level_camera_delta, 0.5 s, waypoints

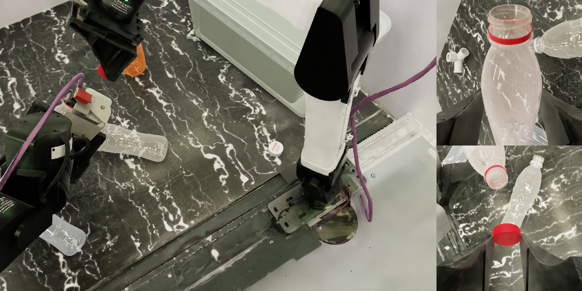R -176 463 389, -62 73 -28, -18 22 96, 30. L -286 553 304, -23 47 85, 75 65 -16, 60. Camera 705, 0 88 47, 100 0 0

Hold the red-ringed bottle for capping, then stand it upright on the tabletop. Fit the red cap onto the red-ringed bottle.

R471490479500485513495 L514470519520516499494
